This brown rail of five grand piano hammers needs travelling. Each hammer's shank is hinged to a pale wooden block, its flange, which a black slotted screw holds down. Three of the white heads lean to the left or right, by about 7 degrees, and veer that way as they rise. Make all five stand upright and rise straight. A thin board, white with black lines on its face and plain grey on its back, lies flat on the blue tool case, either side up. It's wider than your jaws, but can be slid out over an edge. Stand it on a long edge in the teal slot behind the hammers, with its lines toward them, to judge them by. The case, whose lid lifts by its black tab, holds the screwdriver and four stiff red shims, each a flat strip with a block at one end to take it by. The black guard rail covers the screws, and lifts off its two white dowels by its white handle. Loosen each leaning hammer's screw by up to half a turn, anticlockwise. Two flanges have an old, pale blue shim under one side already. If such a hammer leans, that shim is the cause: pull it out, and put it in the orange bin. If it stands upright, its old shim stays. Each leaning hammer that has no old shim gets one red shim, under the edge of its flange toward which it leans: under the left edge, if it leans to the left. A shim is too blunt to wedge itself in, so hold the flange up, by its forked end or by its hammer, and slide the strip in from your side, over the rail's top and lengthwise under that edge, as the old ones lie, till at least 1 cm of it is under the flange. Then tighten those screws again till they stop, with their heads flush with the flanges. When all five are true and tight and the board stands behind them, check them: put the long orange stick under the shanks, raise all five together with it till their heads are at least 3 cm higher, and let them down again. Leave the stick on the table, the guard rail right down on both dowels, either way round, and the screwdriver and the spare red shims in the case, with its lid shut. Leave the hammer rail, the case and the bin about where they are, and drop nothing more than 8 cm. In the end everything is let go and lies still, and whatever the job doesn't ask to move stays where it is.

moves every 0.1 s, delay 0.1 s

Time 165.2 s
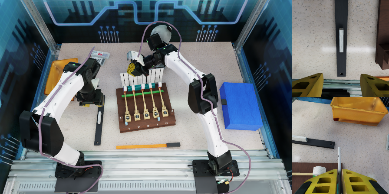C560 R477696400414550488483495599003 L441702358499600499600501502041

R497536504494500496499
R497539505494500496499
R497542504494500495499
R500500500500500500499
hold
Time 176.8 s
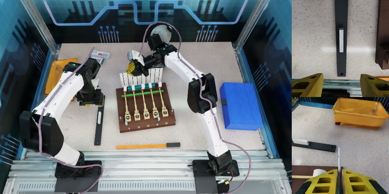C560 R476696400412545485481496598003 L441702358499600499600501502041

R500529503497502494499
R501532504497502493499
R500500500500500500499
hold
hold
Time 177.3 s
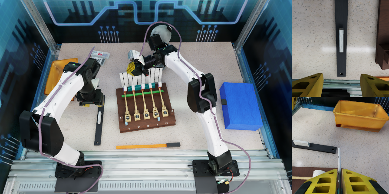C560 R476696400411543483480497598003 L441702358499600499600501502041

hold
R499503500
R500505500500500499499
R499507501
R499509501499500499499
R499512502
R499514502498500498499
R499517502498500498499
R498520503497500498499
R500500500500500500499
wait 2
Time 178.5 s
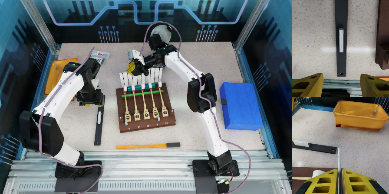C560 R476696401411543483480497598003 L441702358499600499600501502041

hold
R500496498
R501491498502500501499
R501486497
R501481496503500502499
R501481496503500502499
R501482496503500502499
R501484494502500501499
R501486492501500500499
R501488491500500500499
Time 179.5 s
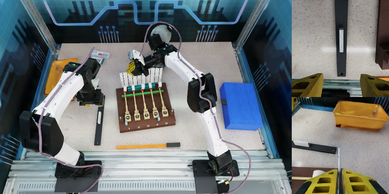C560 R476696401411543483480497598003 L441702358499600499600501502042

R501490489499500499499
R501490489
R501490490
R501490490
R501490490
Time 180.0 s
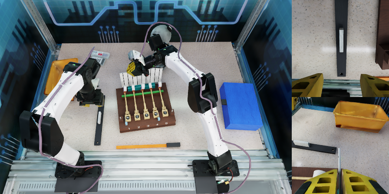C560 R476696400411542484480496598003 L441702358499600499600501502042

R501490490
R501490490
R501490490
R501490490
R501491488497500498499
R501491486497500498499
R501493486496500498499
R500494486496500497499
R500496487495500497499
R500499488495500497499
R499501488494500497499
R499503489494500497499
R499505489494500497499
R499508489493500496499
R498510489493500496499
R498513490492500496499
R498515491492500496499
R498517491492500495499
R498520491491500495499
R497522492491500495499
R497524492491500495499
R500500500500500500499
hold
R500500499
hold
R500499498
R500498498
R500497498
R501496498
R501495498
R501494498
R500493497
R501492497
R501491497
R501491497
R500493497
R500494498
R500497499498500499498
R500499499
R500501499
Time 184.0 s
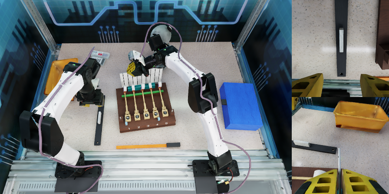C560 R476696400411542484480496598003 L441702358499600499600501502042

R500504499
R500507499497500498498
R499509500496500498498
R499510500496500498498
R500512500496500498498
R499515500496500498498
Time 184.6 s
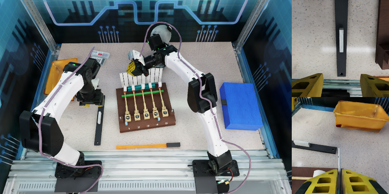C560 R476696400411543483480497598003 L441702358499600499600501502042

R499515500496500498498
R500500500500500500498
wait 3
R500496498
R500491497502500501498
R501486496
R501481496503500502498
R501481496503500502498
R501481496503500502498
R501484494502500501498
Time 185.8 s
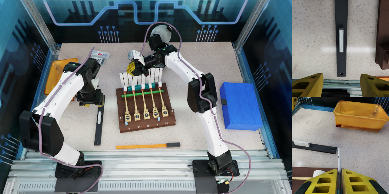C560 R476696400411543483480497598003 L441702358499600499600501502042

R501486493501500500498
R501488491500500500498
R502490490499500499498
R502490490
R502490491
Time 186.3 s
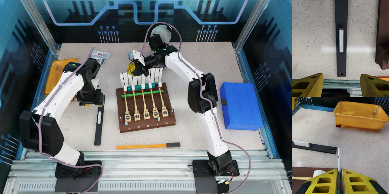C560 R476696400411543484480496598003 L441702358499600499600501502042

R502490491
R501490491
R501490491
R502490491
R501490491
R502490491
R502490489498500499498
R502491487497500498498
R501492486496500498498
R501494487496500498498
R500496488496500498498
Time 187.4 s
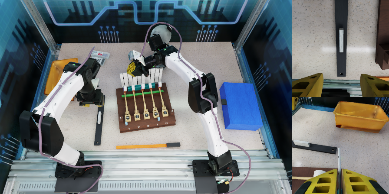C560 R476696400411542484480496598003 L441702358499600499600501502042

R500498488495500497498
R500501489495500497498
R500503489494500497498
R499505490494500497498
R499508490493500496498
R499510490493500496498
R499512491493500496498
R498515491492500496498
R498517492492500496498
R498519492492500495498
R498522492491500495498
R498524493491500495498
R497526493490500495498
R500500500500500500498
hold
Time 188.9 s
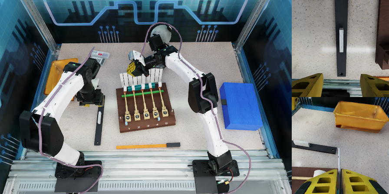C560 R476696400411542484480496598003 L441702358499600499600501502042

R500500499
R500500499
R500498499
R500497498
R500497498
R500496498
R501495498
R501494498
R501493498
R501492498
R501492498
R500493498
R500495498
R500497498
R500499499498500499498
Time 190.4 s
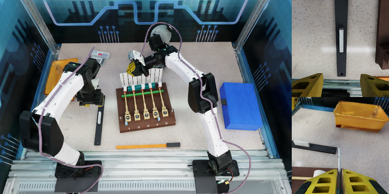C560 R476696400411542484480496598003 L441702358499600499600501502042

R500502499
R500505500
R500507500497500499498
R499510500497500498498
R499510500497500498498
R499513500497500498498
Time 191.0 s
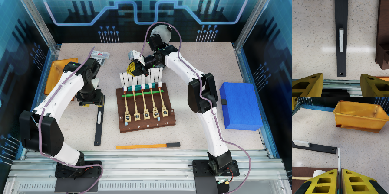C560 R476696400411543483480497598003 L441702358499600499600501502042

R500516501497500498498
R500516501497500498498
R499519501496500498498
R500500500500500500498
hold
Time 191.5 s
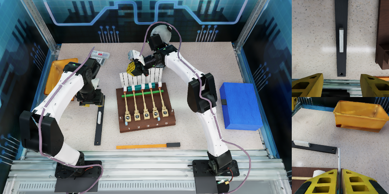C560 R476696400411543483480497598003 L441702358499600499600501502042

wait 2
R500496499
R500491498502500501498
R501486497
R502481496503500502498
R502481496503500502498
R501482496503500502498
R501484494502500501498
R501486493501500501498
R502488491500500500498
R502490490499500499498
R502490490
R502490491
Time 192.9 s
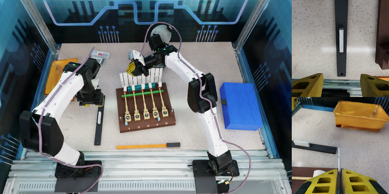C560 R476696400411543483480497598003 L441702358499600499600501502042

R502490491
R502490491
R502490491
R502490491
R502490491
R502490491
R501486493
R501483494
R500478496
R499474498
R498475500
R498477499
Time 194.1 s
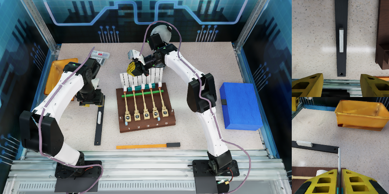C560 R476695400412544482480500598003 L441702358499600499600501502042

R499480498
R499481498
R499481499503501502498
R498480499503501502498
R498483498504501503498
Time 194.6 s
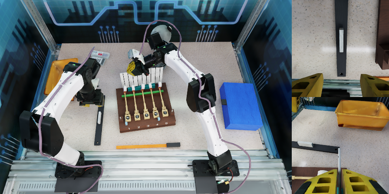C560 R476695400412544481480502598003 L441702358499600499600501502042

R499486496504502503498
R499486496504502503498
R500484496504502504498
R499486496504503504498
R499486496504502504498
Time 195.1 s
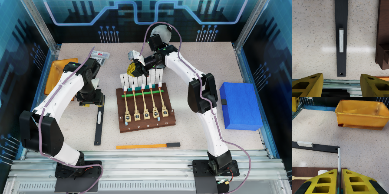C560 R476696399412543482481501598003 L441702358499600499600501502042

R499486497504502503498
R498486498503501503498
R499487497503501502498
R499486496502501502498
R499486496
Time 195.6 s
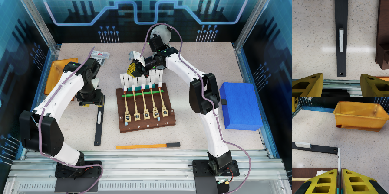C560 R476696399411542484482499598003 L441702358499600499600501502042

R499486496
R499487497
R500491500
R501495502
R501500502
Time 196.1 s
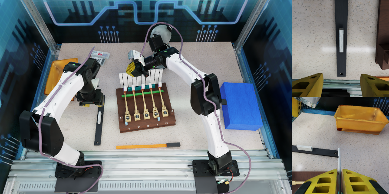C560 R476692398410541485483498599003 L441702358499600499600501502042

R501501502
R502501501
R501501501
R501501501
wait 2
R500502502
R500503503
R499504503
R499506504
R499508504
R498509504
R498511504499499499498
R498513504
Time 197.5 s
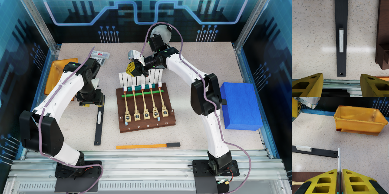C560 R476692398410541486483497598003 L441702358499600499600501502042

R498515504
R498517505
R498519505497499498498
R498521505497499498498
R498524506497499498498
R498528505496499497498
R498530506495499497498
R498530506495499497498
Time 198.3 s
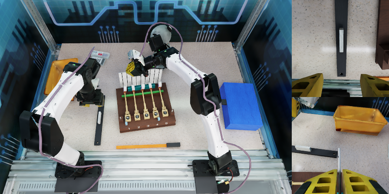C560 R475693398410541486483497598003 L441702358499600499600501502042

R498529505496499497498
R498528504496499497498
R498528505496499497498
R498529505496499497498
R498530505495499497498
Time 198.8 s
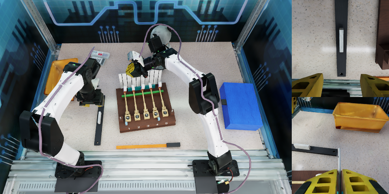C560 R475696399410541485483499599003 L441702358499600499600501502042

R499530504495499497498
R499528504496499497498
R499528503496499497498
R499528503496499497498
R499528503496499497498
R499528503496499498498
R499528503496499498498
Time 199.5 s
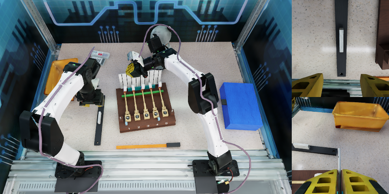C560 R475697400410541485483500599003 L441702358499600499600501502042

R500500500500500500498
R500500500
R500490499
R501490499
R501490499
R500490499501500501535
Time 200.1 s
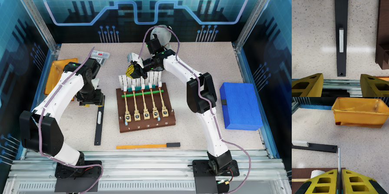C560 R474701400411542484483502599003 L441702358499600499600501502042

R500490499501500501535
R500490499501500501522
R500490499
R500490499
R500490499
R500491499
R500491499
R506484500
R512477501
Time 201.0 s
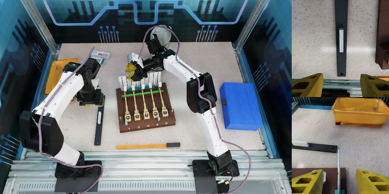C560 R474701400411542484483502599036 L441702358499600499600501502042

R521470501501501500500
R529467501500502499500
R537476495498507494500
R540487490496511489500
R542501485495515484524
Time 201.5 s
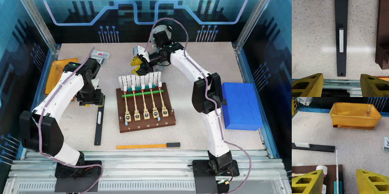C560 R483689401411544489488500599036 L441702358499600499600501502042

R543513485493518481524
R545522488491521479513
R547526490491524479500
R548525491491525479500
R549523491492526479500
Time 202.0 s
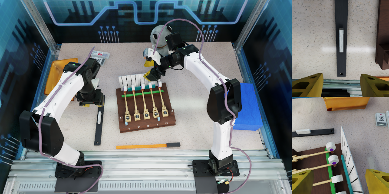C560 R499688395420560504508504600059 L441702358499600499600501502042

R548520492494526480500
R550521491493527480500
R551522490493527480500
R552522490493528480500
R553523489494528481500
